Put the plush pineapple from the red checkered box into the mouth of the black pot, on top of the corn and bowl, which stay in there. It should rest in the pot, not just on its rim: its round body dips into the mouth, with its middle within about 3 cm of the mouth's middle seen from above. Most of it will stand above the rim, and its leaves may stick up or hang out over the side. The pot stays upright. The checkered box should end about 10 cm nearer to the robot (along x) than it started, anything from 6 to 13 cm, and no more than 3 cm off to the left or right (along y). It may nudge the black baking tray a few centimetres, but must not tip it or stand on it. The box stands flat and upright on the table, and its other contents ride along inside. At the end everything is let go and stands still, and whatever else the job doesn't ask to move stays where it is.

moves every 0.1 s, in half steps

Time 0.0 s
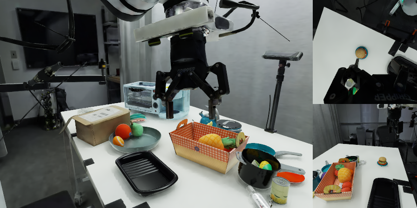C516 R516538340499596472418515555089e415441302

R515508524502514499481
R532514549505526496481
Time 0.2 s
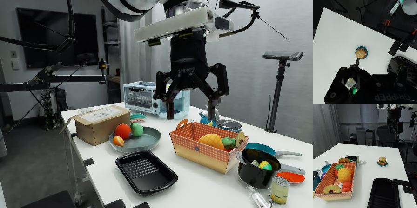C516 R516538340499596473419515557081e416441302

R536516554505528496483
R548518570507534497494
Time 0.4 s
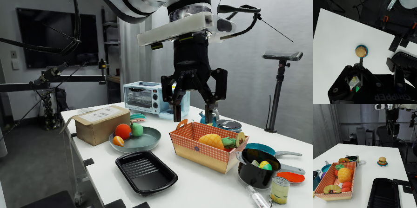C516 R518540343499597474423516562069e419441304

R555522580507540497500
R548516570507534497500
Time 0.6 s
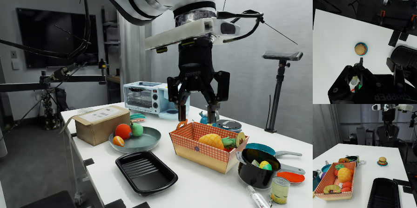C516 R521541348498597476429516569069e423440307

R552518575507536497500
R555520580508540494500
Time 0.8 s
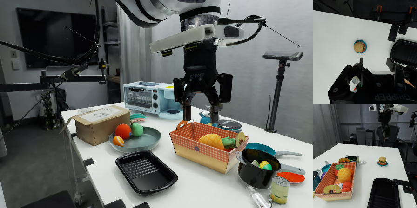C516 R524543353497597477435515575069e427440310

R548516570506536495500
R551518576507538497500
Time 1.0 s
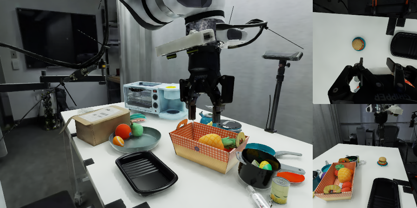C516 R528544357496598479443515580069e431441313

R555520580509540496500
R548516570507534497500
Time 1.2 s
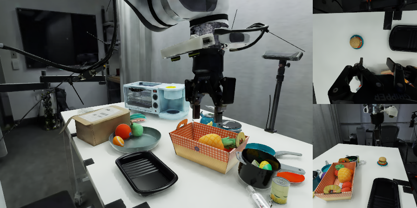C516 R531545362496598481450514586069e435441316

R551518576507536497500
R553520581509540496500
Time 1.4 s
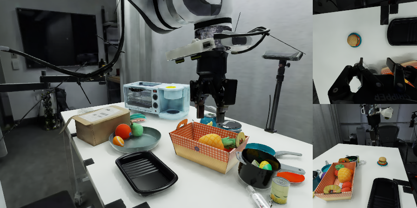C516 R534547366495598483458513590069e439442319

R547516573507536497500
R551518576507538497500
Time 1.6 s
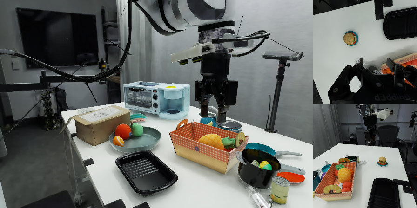C516 R537548371495599485466512593069e443443321

R554520583509540496500
R547516573507534497500
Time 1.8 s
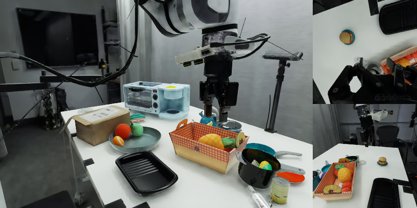C516 R540549375495599487475511596069e446445324

R549520577507536497500
R553522581509540496500
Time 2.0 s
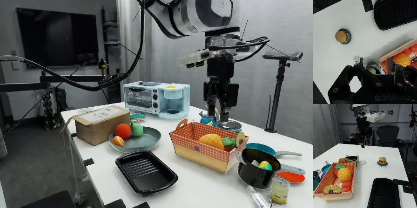C516 R543551380495599489483510598069e449446326

R547518573507536497500
R549520577507538497500
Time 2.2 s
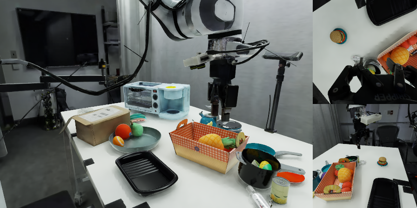C516 R546552384496599491492509599069e453448329

R554520583509540496500
R547516573507534497500
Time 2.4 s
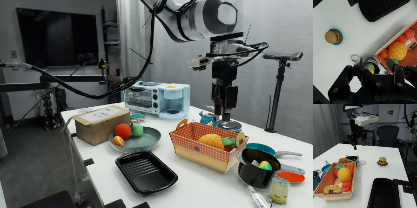C516 R549553389496600493501507600069e456450331

R549520577509536496500
R553522581509540496500
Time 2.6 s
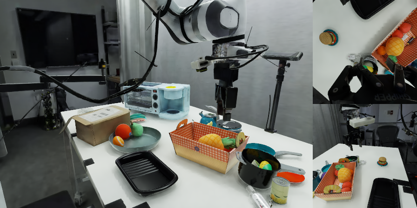C516 R552555394497600495509505599069e458452334

R546518571507536497500
R551522576507534497500
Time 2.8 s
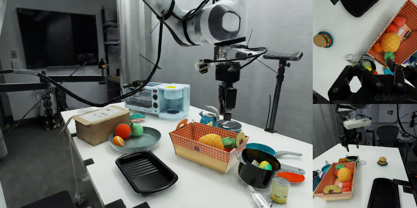C516 R555556398498600496518504598069e461454336

R551524578507534497500
R549524572507532497500
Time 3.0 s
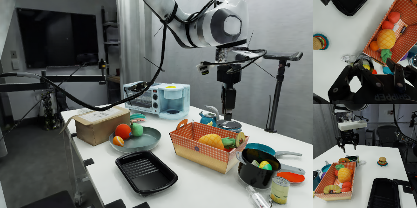C516 R558558403499600498525502597069e464457339

R546526567505522497500
R540526558504514498500
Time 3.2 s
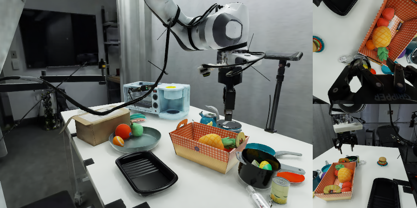C516 R560560407500600499530501595069e466460341

R537524551502508499500
R532522545503506501500
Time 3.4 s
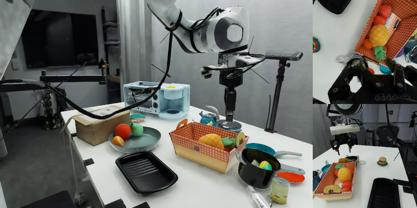C516 R563561410500600499531501595069e468462343

R527518538
R521514532
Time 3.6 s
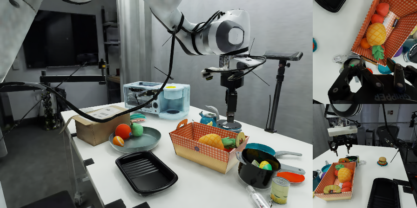C516 R565563412500600500531500595069e470464345

R517510527
R514508525
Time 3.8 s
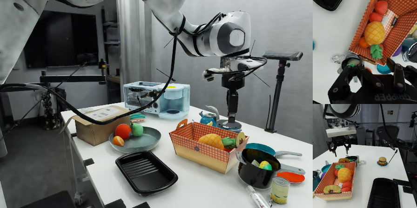C516 R566564414501600500531500595069e471466346

R509508524
R508508523
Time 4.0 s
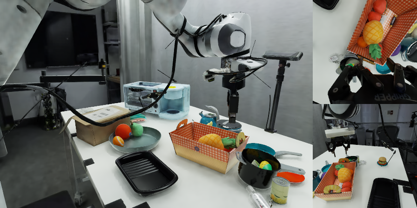C516 R567564415501600500531499595069e472467347

R504506518
R501504513
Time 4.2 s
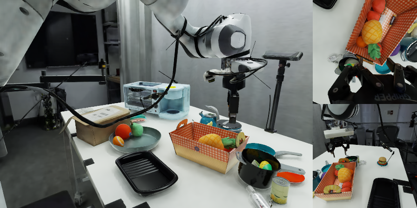C516 R568565416501600500531499595069e473468347

R498500510
R497498508
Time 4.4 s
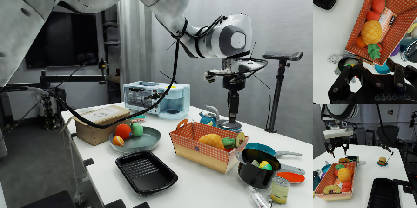C516 R567565416500600500532500595069e473469348

R496498506
hold
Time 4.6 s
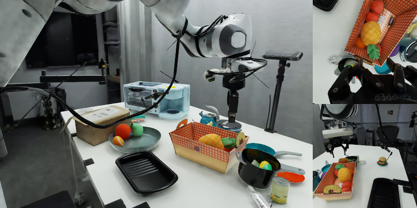C516 R567565417499600500532500595069e473469348

hold
hold
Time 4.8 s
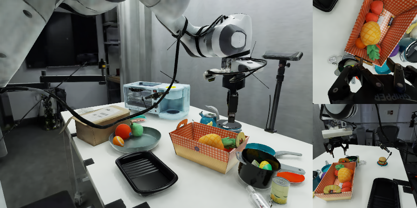C516 R567565417499600500533500595069e473469348

hold
hold
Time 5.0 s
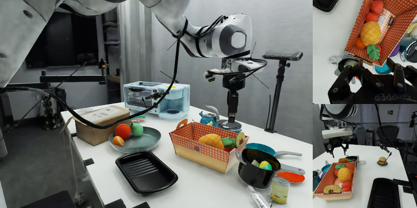C516 R567565417499600500533500595069e473469348

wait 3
R498526505497496495500
R496554511497494488500
R496580515495490485500
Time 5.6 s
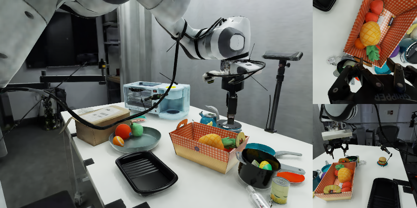C516 R567568418500600500532500595069e473470349

R497598512493490479500
R500574504494492483500
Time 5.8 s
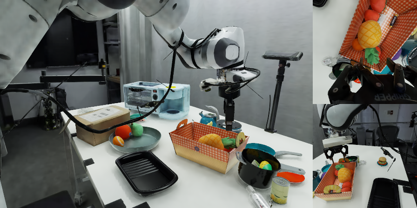C516 R566575420504600498530500596069e473472351

R502566499497494488500
R506554493498496492500
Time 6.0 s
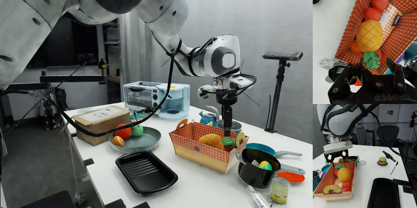C516 R566580421505600498529501596069e474473353

R509550491498498492500
R509536491499498494500
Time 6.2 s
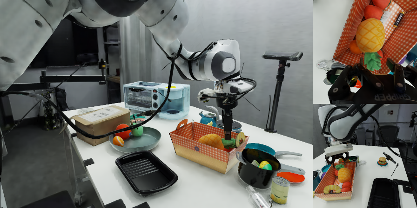C516 R566584420506600497529501596069e474475353

R506534493499496494500
R506530495499496494500
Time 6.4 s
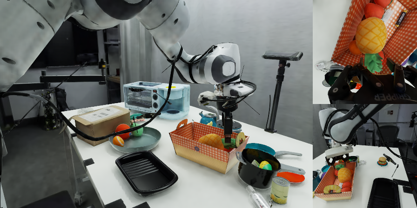C516 R567586420506600497529501596069e475476354

R506528495501496493500
R506528495499496494500
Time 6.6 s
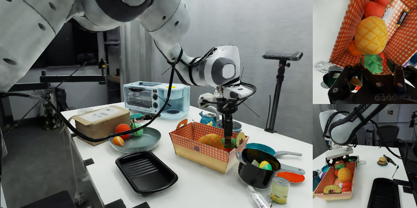C516 R567588420506600497529501596069e475476354

R506526493499498494500
R506524493499498494500
